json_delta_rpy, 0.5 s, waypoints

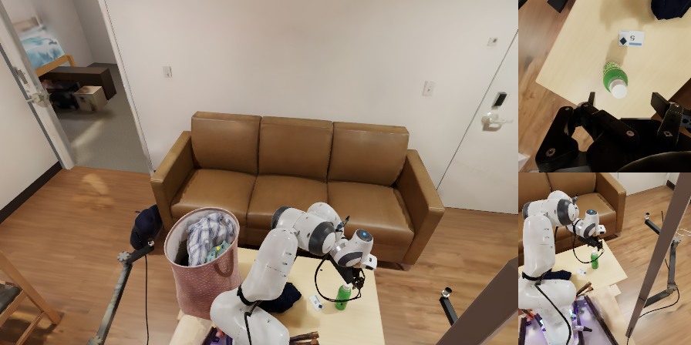R 483 -363 253, 0 1 -100, 79 62 1, 87. Camera -377 -121 1548, 76 18 -62, 23 -97 0

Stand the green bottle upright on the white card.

{"arm": {"position": {"x": 5.4, "y": -7.6, "z": -4.4}, "rotation": {"roll": -0.3, "pitch": 0.1, "yaw": 0.6}, "grip": 0.98}}
